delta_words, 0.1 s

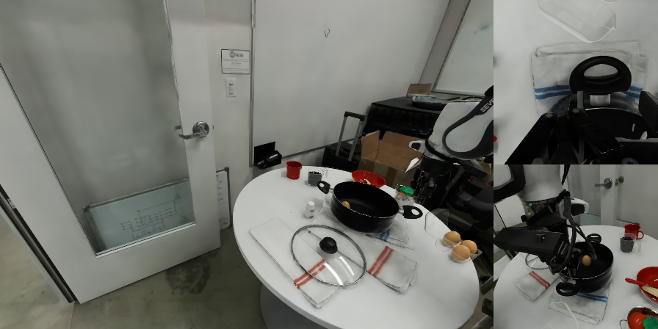R 628 432 581, 2 100 -1, -56 0 -83, 53. Camera 602, 1 47 88, 100 -2 0

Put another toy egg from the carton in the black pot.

R right 36 up 7 near 13 tipaway 1 cw 2 tipleft 1
